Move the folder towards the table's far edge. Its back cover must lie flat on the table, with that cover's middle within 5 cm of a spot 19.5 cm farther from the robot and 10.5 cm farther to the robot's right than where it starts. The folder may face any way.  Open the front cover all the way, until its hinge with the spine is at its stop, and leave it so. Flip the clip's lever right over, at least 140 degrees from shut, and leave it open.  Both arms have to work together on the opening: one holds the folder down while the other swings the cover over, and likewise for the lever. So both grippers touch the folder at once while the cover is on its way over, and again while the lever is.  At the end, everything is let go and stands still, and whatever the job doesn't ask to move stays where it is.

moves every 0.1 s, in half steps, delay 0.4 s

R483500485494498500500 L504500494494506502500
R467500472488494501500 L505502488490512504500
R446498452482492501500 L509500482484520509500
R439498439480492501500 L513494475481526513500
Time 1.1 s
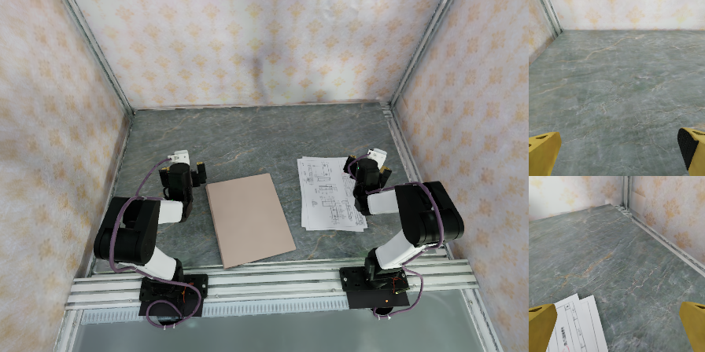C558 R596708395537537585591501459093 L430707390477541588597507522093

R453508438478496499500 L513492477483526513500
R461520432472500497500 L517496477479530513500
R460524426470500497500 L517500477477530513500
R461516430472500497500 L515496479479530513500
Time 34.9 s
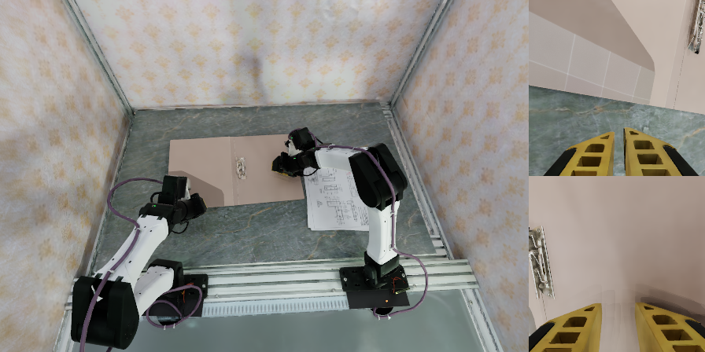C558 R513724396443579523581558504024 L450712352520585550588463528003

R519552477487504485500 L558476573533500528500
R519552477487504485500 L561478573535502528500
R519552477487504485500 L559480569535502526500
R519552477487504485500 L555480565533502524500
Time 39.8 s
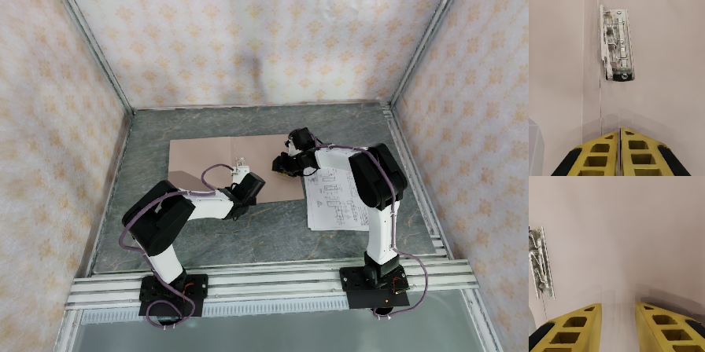C558 R513724396443579523581558504024 L482723375496572569600501505000

R519552477487504485500 L478528537494496502500
R519552477487504485500 L477522527490500502500
R519552477487504485500 L479516523488500503500
R519552477487502485500 L484500511488502501500
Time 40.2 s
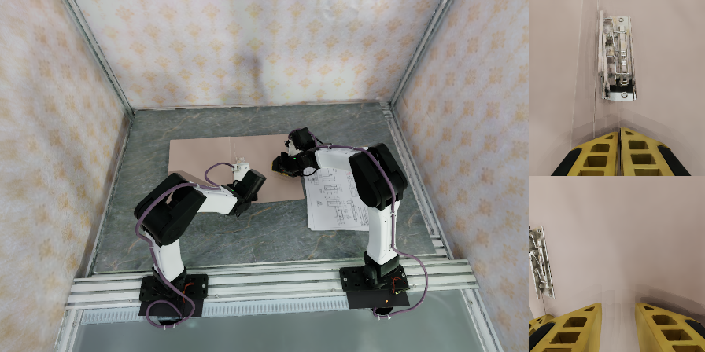C558 R513724396443579523581558504024 L482726382494570571600500509000

R519552475485502487500 L488484505488502501500
R519550473485502487500 L488470507490502500500
R519550473485502487500 L488454511492502498500
R519552473485502487500 L489444523492502496500
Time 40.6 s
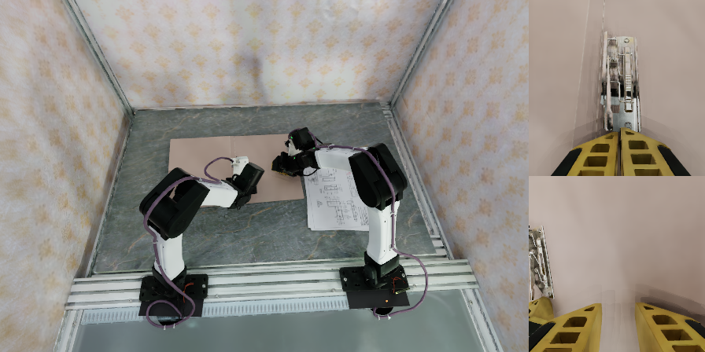C558 R513724396443579524581558504024 L481725388492569572599500511000

R519550473485502487500 L490438535494502496500
R519550473485502487500 L488444549488502495500
R519550473485502487500 L485458555480504495500
R519552473485502487500 L483486559470504495500
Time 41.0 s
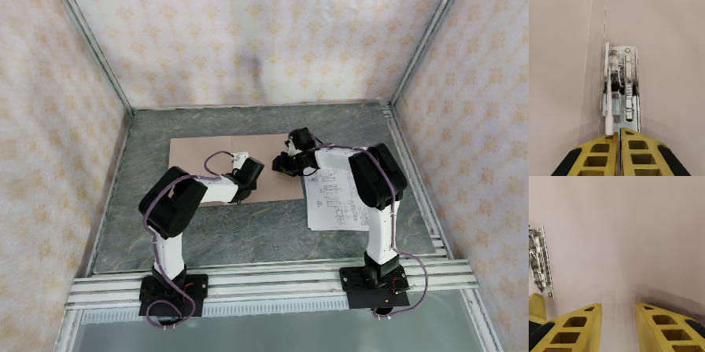C558 R513724397443578524581558504024 L480721391490570570599503511000

R519550473485502487500 L481520557460506498500
R519550473485502487500 L485546521460508502500
R519550473485502487500 L484562505458508502500
R519550473485502487500 L486562499460508500500
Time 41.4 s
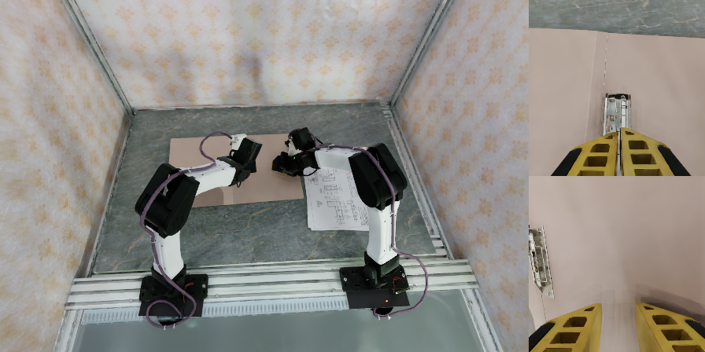C558 R513724397443578524581558504024 L480710403491569572599499513000

R519550473485502487500 L489554515464506498500
R519550473485502487500 L484544505472504495500
R519550473485502487500 L486544495476504497500
R519550473485502487500 L489544486480504497500
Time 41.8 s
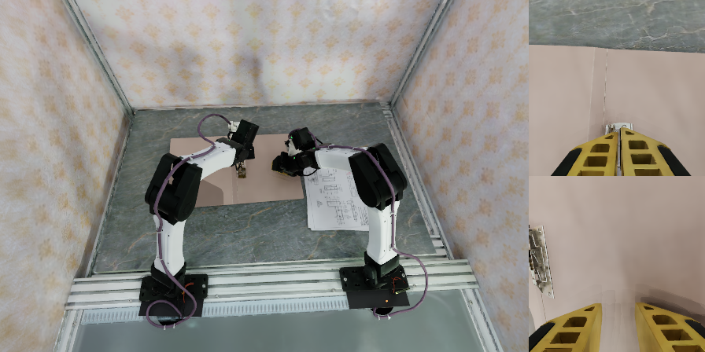C558 R513724397443578524581558504024 L479712412492577563599501512000

R519550473485502487500 L494544492482504497500
R519550473485502487500 L490542492484502497500
R519550473485502487500 L490538494486502495500
R519552473485502487500 L488534497488500495500
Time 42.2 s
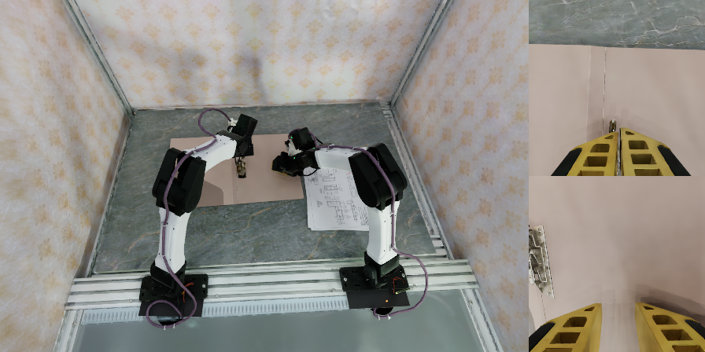C558 R513724397443578524581558504024 L478716416492582557599502512000

R519550473485502487500 L490534498488502495500
R519550473485502487500 L490536498488502495500
R519550473485502487500 L492534496488502495500
R519552473485502487500 L492532490488502497500
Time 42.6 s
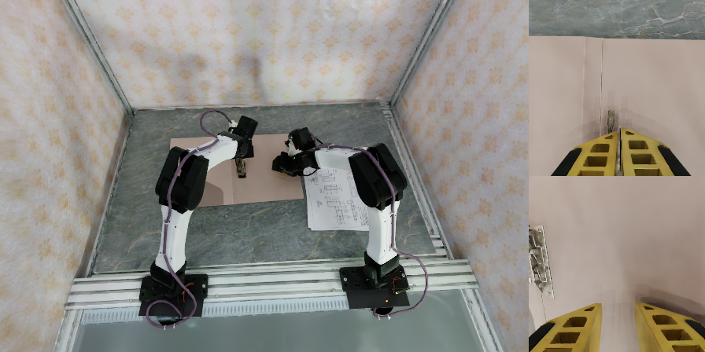C558 R513724397443578524581558504024 L478720416492583555599502511000

R519550473485502487500 L491530488488502497500
R519550473485502487500 L491530488488502497500
R519550473485502487500 L491530488488502497500
R519550473485502487500 L491530488488502497500
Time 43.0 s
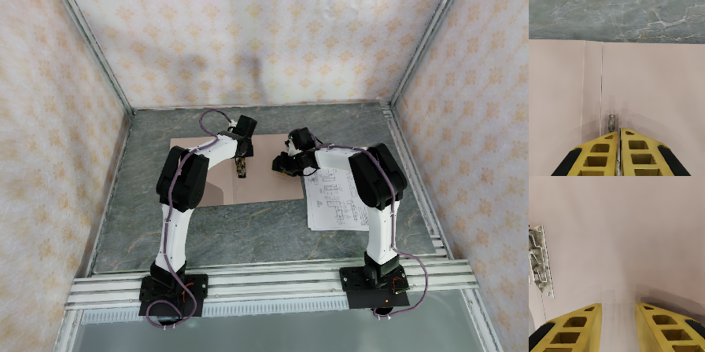C558 R513724397443578524581558504024 L477720417492583555599502511000

R519550473485502487500 L491530488488500497500
R519550473485502487500 L491530488488500497500
R519550473485502487500 L491530486488500497500
R519550473485502487500 L491528486488500497500
R519550473485502487500 L491528486488500497500
R519552473485502487500 L493528484488500497500
R519550473485502487500 L493528484488500497500
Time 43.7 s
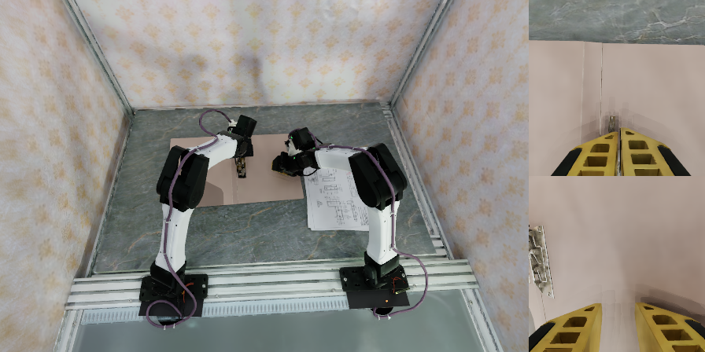C558 R513724397443578524581558504024 L477721418493583555599501511000

R519552473485502487500 L493528484488500499500
R519550473485502487500 L493528484488500499500
R519550473485502487500 L493528484488500499500
R519552473485502487500 L493528484488500499500
R519550473485502487500 L491528484488500499500
R519550473485502487500 L493528484488500499500
R519550473485502487500 L493526484488500499500
R519550473485502487500 L493526484488500501500
R519550473485502487500 L493526484488500501500
R519550473485502487500 L493526482488500501500
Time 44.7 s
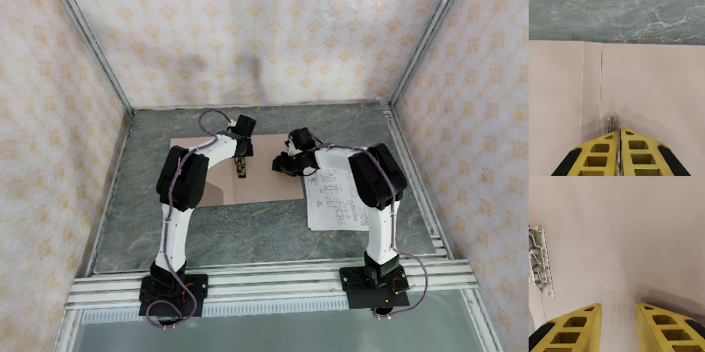C558 R513724397443578524581558504024 L477721418494583555599500511000

R519550473485502487500 L491524480488500501500
R519550473485502487500 L491524480490500500500
R517530475485502487500 L493502484490500500500
R515508479485502487500 L493480486490500500500
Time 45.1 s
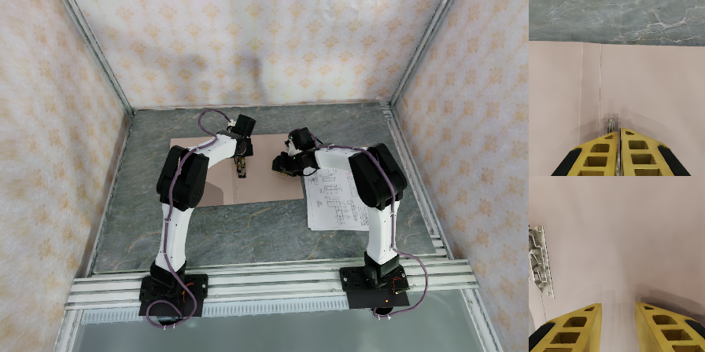C558 R513724397443578524581558504024 L477721418494583555599500511000

R509468486485502487500 L495440488490500500500
R506430492485502487500 L498400494492500500500
R514396495490502490540 L489384471496500500540
R520366501498500498540 L475384439498500498540
R542368492502498502540 L462406408496500500540
R559372487506498504530 L459412400498500498540
